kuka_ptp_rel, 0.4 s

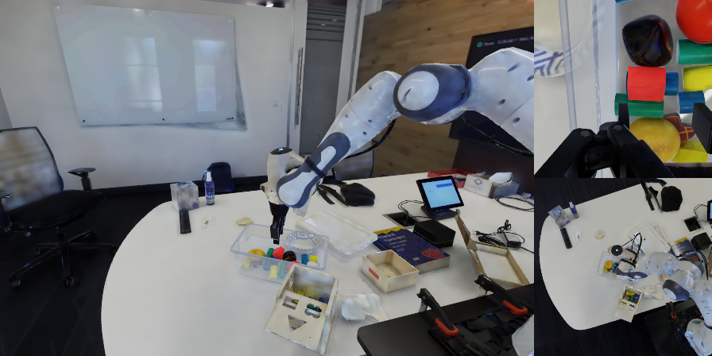R joints 21 56 8 -87 -22 146 -15, 632 319 123, 11 -6 -99, -83 54 -13, 54. Camera -152 611 664, 90 -28 -35, -29 -96 2

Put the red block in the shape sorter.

PTP_REL {A1 0.35, A2 4.83, A3 -0.83, A4 3.74, A5 -0.02, A6 1.37, A7 0.03}
GRIP(53.5)
